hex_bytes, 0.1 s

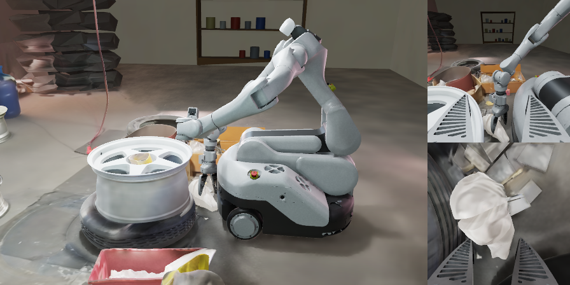R -32 986 1884, -5 98 -19, 86 14 49, 91. L -67 560 1686, 13 34 93, 99 0 -14, 118. Camera 1073, 0 34 94, 100 0 0

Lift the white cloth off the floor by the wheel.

82280284A7DC8447B03A280080080080080080000A
